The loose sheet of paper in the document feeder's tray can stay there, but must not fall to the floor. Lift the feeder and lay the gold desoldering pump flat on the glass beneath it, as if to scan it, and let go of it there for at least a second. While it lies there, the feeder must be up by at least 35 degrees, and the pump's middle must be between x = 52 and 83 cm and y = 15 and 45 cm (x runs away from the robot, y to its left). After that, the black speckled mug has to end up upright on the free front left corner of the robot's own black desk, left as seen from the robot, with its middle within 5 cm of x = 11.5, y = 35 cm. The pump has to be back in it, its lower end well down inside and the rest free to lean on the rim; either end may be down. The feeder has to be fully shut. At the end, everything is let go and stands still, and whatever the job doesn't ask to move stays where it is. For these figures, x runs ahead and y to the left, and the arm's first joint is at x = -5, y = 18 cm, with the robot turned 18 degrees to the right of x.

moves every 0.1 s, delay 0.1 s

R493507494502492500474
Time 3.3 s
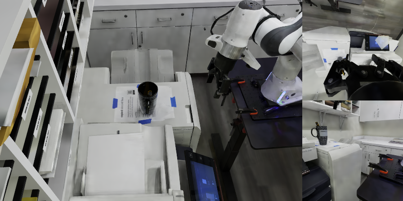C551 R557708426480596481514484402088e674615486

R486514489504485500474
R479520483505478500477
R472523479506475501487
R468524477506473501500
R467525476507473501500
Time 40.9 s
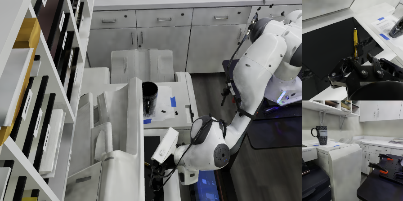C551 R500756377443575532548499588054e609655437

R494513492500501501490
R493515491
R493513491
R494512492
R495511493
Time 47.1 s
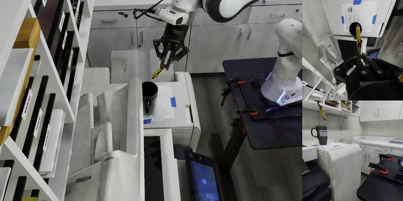C551 R509684437474590464596526494018e643616484

R479490511478510492490
R479490511478510493490
R480489510480509493490
R483489507482508494490
R486489504484506495490
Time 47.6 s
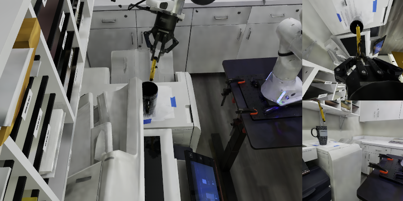C551 R501682444473580447595513471018e638617485

R491491499489502497490
R494491498490501497490
R495491497491501498490
R495491497491501498490
R495492499491502498490
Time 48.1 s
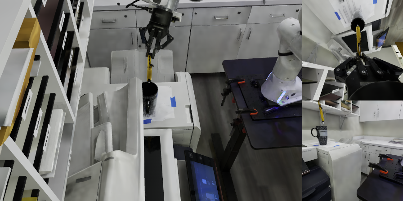C551 R497681447471575440592506462018e635618485

R495492499491502497490
R494492499490502497490
R496492497492500498490
R498492496494499498490
R500493494496498499490
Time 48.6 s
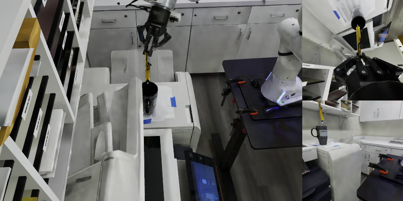C551 R494681449469571437591502458018e634618485

R501492493496497499490
R502492492497497499490
R502493493497497499490
R501494495498498500490
R500497497
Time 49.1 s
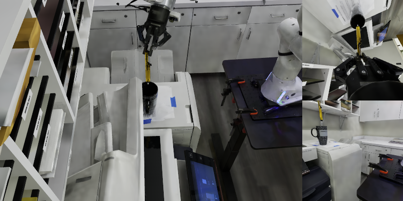C551 R495679447471570435591500459018e633618485

R500499498
hold
hold
hold
hold
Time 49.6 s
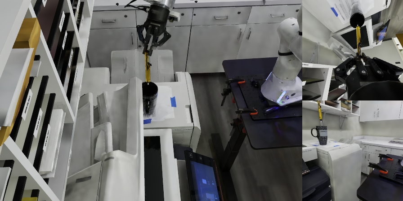C551 R495679447471570434591499459018e633619485

hold
hold
R500515499502500500490
R500530496504500499490
R500536496505500499490
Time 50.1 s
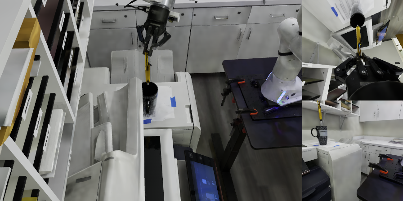C551 R495681446472570434592499460018e632619485

R499545496507501499490
R499548497509501500490
R500543498509501500490
R501544498510501500490
R501546497510501500490
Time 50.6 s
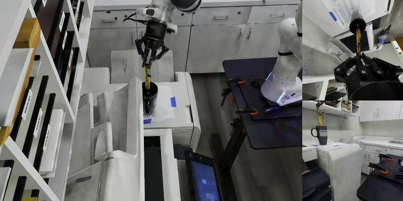C551 R494696444474575439592499461018e627621483

R502541498510501501490
R502543497510501501490
R502542498511501501490
R502539498510501500490
R502529500509501501490
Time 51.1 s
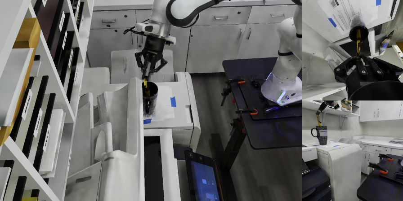C551 R493711442475580445592501461018e624623480

R502525500508501501490
R502521501507501501490
R503519501506501501490
R503516502506501501490
R503514502506500501490
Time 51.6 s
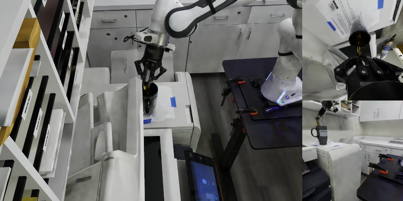C551 R493719441476582448592502460018e621624479

R503513502506500502490
R503512501506500502490
R503513501506500502490
R503513501506500501490
R503511502505501501490
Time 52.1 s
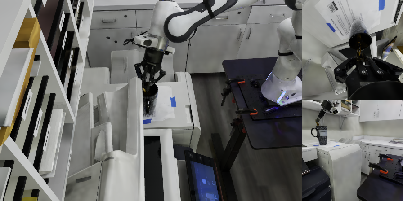C551 R493722440476583449592502461018e619625478

R503508502505501502490
R503505502505501502490
R503503502504501502490
R504502502504500502490
R504502503504500502490
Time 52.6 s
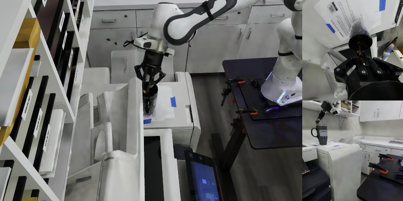C551 R493724441476584451592504461018e619626477

R504502502504500501490
R505500502
R504498502
R503496502
R503496502
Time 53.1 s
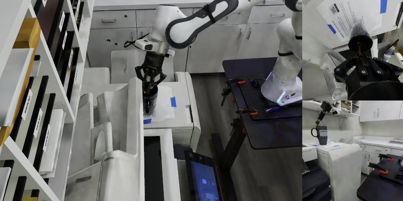C551 R493725441475585453592506462018e620625477

R502497501
hold
hold
hold
hold
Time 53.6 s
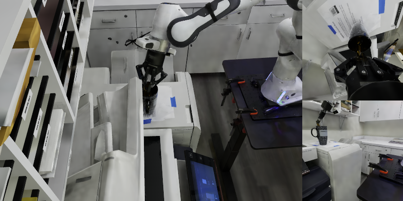C551 R494724441475585453592506461018e620625477

hold
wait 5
R499502500500500500524
R499503500500500500524
R503487508500500500524
R507471516500500500516
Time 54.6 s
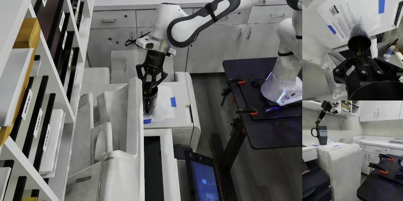C551 R494723442475585454592506461039e622624478

R502452513503498502507
R497438507506497504500
R485431493511494507500
R475431481515493508500
R467434474517492509460
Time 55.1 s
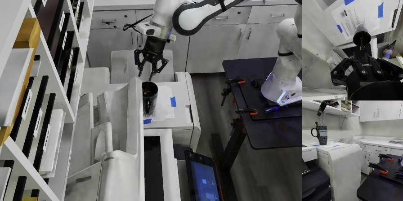C551 R491704444470588462592517466042e626622479

R462438471518492509460
R458441471519492510461
R455444471520492510471
R460458466518493508480
R466471461516494507490
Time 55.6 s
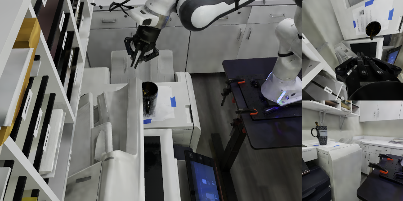C551 R479677432460590482591538484000e623624473

R472482461513495506500
R479493457511496505500
R484499455510497504500
R489503456509497503500
R492505454509497503500
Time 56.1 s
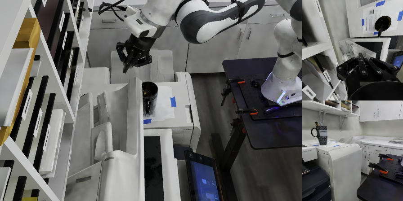C551 R475674417454588491589545493000e617629466

R494505453509497504500
R494505455509497504500
R503512464507498503500
R510519475505499501500
R519527488503500500500
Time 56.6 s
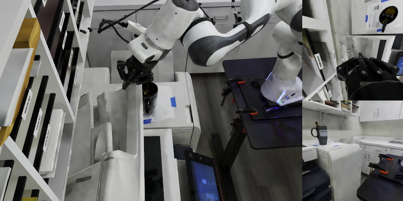C551 R477676401450587498587550501000e616632459

R525532497
R531536502
R537539505
R545545505
R548552505500499496500
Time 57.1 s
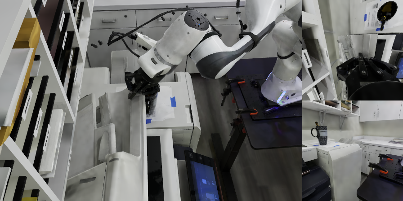C551 R483685400447585499585553502000e621629459

R549555505500499496500
R547556505499499497500
R544557505499500497500
R542557505499500497500
R540556505
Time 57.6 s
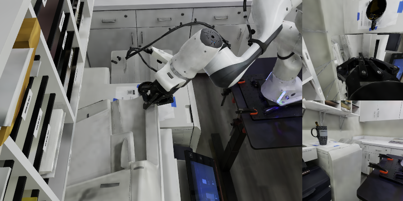C551 R495700400448586500586552502000e627625463

R537555505
R534555505
R532554505
R529554505
R527553505
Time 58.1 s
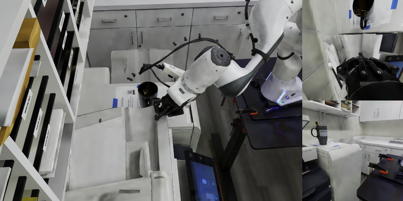C551 R505718400449586499586551502000e629624463

R525553505
R522555504
R519556503
R517555502
R514555501
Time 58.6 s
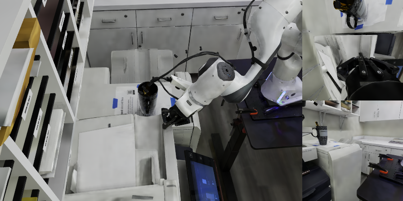C551 R512735401449586499586551502000e628625461

R512556501
R508543500
R506536500
R503529500
R503526500
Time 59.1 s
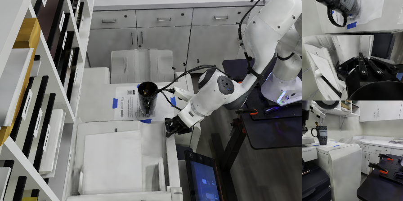C551 R515749401450587499587550502000e624629456

R502526500
R502527500
R502529500
R502523500
R500500500
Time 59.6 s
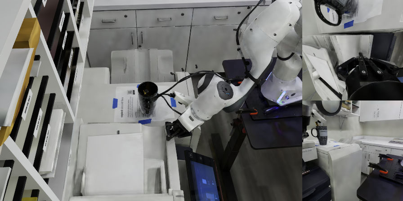C551 R515754401450586499586550502000e623631454

hold
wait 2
R495481507500500496500
R490463514500500491500
R485445521501500487536
R483433524501499486536
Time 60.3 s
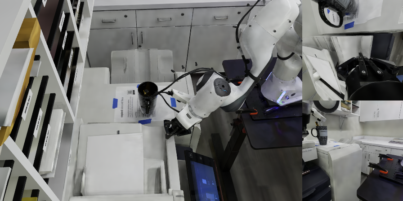C551 R513748404455589500589545500003e623629458

R485431525501498485533
R487434523500497484524
R485443525500497482515
R480449528499497482506
R475463529499497483500
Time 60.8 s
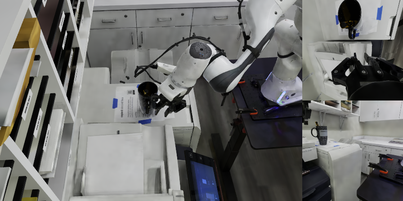C551 R507723416472596501596528500036e625624468

R472475529499497485500
R472486524499497487500
R469496523498498488500
R468502522498498489500
R468504522498498489500
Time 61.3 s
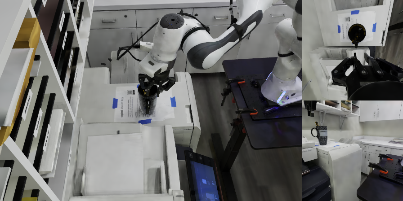C551 R497714431487599502599513500036e618628470

R475504514498497492500
R477503510497497493500
R481503506497497493500
R483502506497497494500
R484502505497498494500
